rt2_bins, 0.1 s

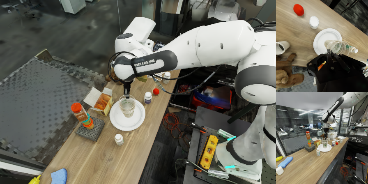R 625 -28 141, -8 19 -98, -38 90 21, 2. Camera 387 364 835, 23 -52 -82, -91 -41 0

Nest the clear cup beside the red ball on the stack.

0 128 128 128 128 128 128 255
